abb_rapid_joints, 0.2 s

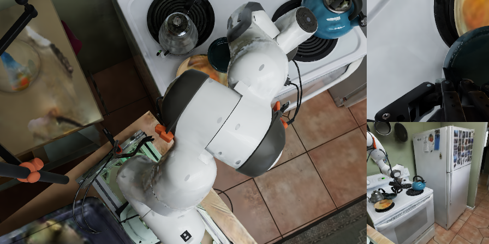R joints 1 18 15 -126 18 138 -29, 489 189 83, -18 23 -96, -48 83 29, 7. Camera 58 -16 1229, 12 15 -98, 77 -64 0
MoveAbsJ [1.1,18.4,14.9,-126.2,17.8,137.7,-29.4], vmax, fine, tool0;
g_MoveTo 6.7;

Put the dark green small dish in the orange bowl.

MoveAbsJ [2.2,9.5,16.1,-137.6,19.1,140.8,-26.7], vmax, fine, tool0;
g_MoveTo 0.0;
